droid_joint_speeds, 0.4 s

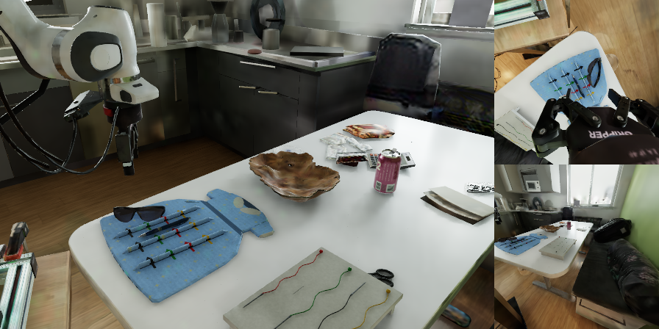R joints 6 -4 41 -147 4 146 55, 308 331 180, 0 0 -100, 21 98 0, 88. Camera 277 -510 572, 32 84 -44, 93 -36 0

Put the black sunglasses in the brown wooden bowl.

[0.07, 0.28, -0.06, 0.10, -0.41, 0.11, 0.41, 0.00]
